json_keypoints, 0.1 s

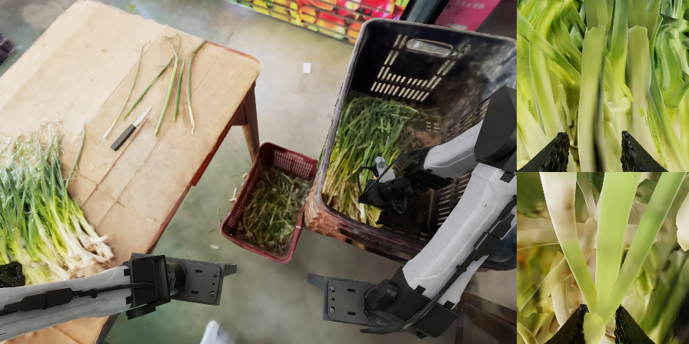R 268 -262 -142, -4 36 -93, 1 -93 -36, 19. L -30 579 66, 51 46 -73, 72 -69 7, 35. Camera 55 5 615, 34 9 -94, 11 -99 -5
{"right": {"points": [272.4, -305.0, -30.2, 267.6, -243.6, -135.1, 268.1, -280.3, -149.2]}, "left": {"points": [-91.1, 523.8, 153.4, -10.4, 560.0, 67.7, -50.3, 597.8, 63.9]}}

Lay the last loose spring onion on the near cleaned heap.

{"right": {"points": [292.1, -310.6, 28.4, 294.0, -259.7, -81.1, 294.4, -285.9, -89.8]}, "left": {"points": [-65.3, 520.6, 205.1, 14.6, 553.2, 117.2, -24.2, 593.3, 114.6]}}
